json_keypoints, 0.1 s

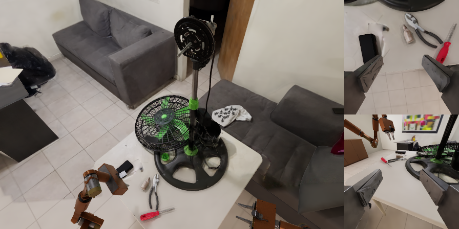R 598 -272 177, 30 93 -21, 95 -30 1, 50. L 690 328 186, 24 -24 -94, -71 -70 -1, 52. Base. Head 0 60. Camera 366 21 1187, 63 7 -78, 9 -100 -2
{"right": {"points": [562.1, -384.2, 202.0, 564.3, -261.7, 176.6, 631.4, -283.1, 177.2]}, "left": {"points": [661.0, 356.7, 298.6, 664.6, 302.4, 185.7, 716.2, 353.2, 186.1]}, "base": [0.0, 0.0, 0.000], "head": [0.000, 1.049]}

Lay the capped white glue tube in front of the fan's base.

{"right": {"points": [562.1, -384.2, 201.9, 564.2, -261.7, 176.6, 631.5, -283.1, 177.2]}, "left": {"points": [661.0, 356.6, 298.7, 664.8, 302.4, 185.8, 716.1, 352.8, 186.3]}, "base": [10.1, -2.4, 0.000], "head": [0.000, 1.047]}
